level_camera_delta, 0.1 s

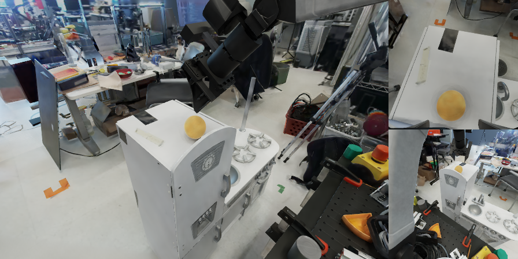R 32 228 446, -55 76 35, 54 1 84, 73. Camera 997, 0 57 82, 100 -1 0

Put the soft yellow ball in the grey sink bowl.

R498512500499499497500
